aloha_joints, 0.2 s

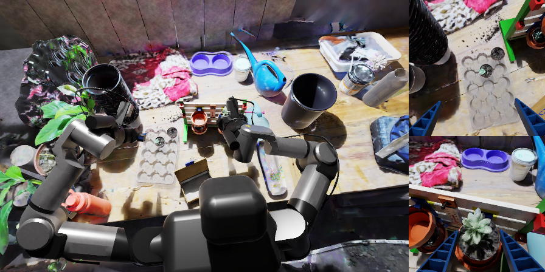R joints -73 -57 49 -124 -40 88 -20, 498 -102 230, 76 10 -64, 13 -99 0, 55. L joints -92 101 -58 -110 106 75 71, 416 289 313, 47 -16 -87, -32 -95 0, 92. Camera 19 30 1137, 39 -2 -92, -9 -100 -2
[-1.605, 1.761, -1.017, -1.913, 1.857, 1.304, 1.243, 0.91, -1.272, -0.997, 0.854, -2.170, -0.698, 1.531, -0.344, 0.55]

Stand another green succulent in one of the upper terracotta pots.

[-1.605, 1.761, -1.017, -1.913, 1.857, 1.304, 1.243, 0.91, -1.245, -0.988, 0.875, -2.165, -0.665, 1.511, -0.335, 0.14]
